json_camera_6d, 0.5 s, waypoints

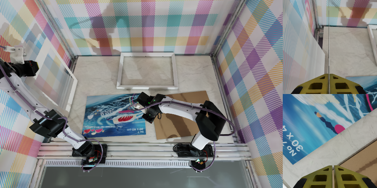R 43 140 938, -14 40 90, 53 -74 42, 0. L -514 -139 746, 4 -39 92, 100 -4 -6, 1. Camera 960, -3 -50 -86
{"right": {"position": [0.043, 0.140, 0.938], "rotation": [-0.835, -0.539, 0.109, 0.531, -0.739, 0.415], "gripper": 0.000}, "left": {"position": [-0.514, -0.139, 0.746], "rotation": [-0.060, -0.920, -0.386, 0.997, -0.041, -0.059], "gripper": 0.001}}

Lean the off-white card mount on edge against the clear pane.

{"right": {"position": [0.043, 0.140, 0.938], "rotation": [-0.835, -0.539, 0.109, 0.531, -0.739, 0.415], "gripper": 0.000}, "left": {"position": [-0.532, -0.144, 0.748], "rotation": [-0.036, -0.913, -0.405, 0.999, -0.020, -0.044], "gripper": 0.000}}
